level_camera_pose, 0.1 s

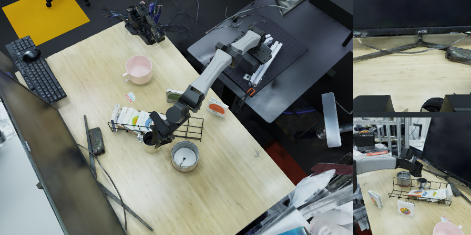R -82 1144 455, -72 51 -48, -55 2 84, 22. Camera 1245, 0 89 45, 100 0 0
R479786364428551452445502584022

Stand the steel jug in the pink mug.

R480789366430554454445500583021
